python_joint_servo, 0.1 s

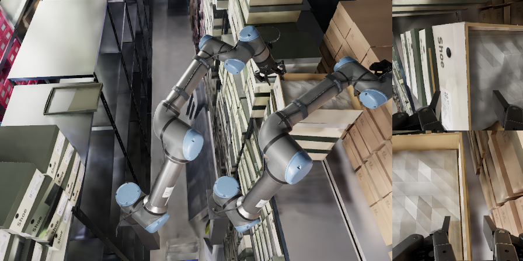R joints -154 -110 -50 -93 115 -53, 272 -851 505, 49 -7 -87, -14 -99 0, 40. L joints -134 -127 -28 -94 63 -41, 400 -499 487, -8 -55 -83, -12 -82 56, 61. Camera -521 -47 1449, 57 -4 -82, -8 -100 0
right.servo_j([-2.694, -1.914, -0.864, -1.629, 1.999, -0.930])
right.gripper.move(0.040)
left.servo_j([-2.331, -2.219, -0.483, -1.636, 1.107, -0.717])
left.gripper.move(0.061)

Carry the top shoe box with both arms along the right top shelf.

right.gripper.move(0.039)
left.servo_j([-2.337, -2.235, -0.465, -1.631, 1.091, -0.724])
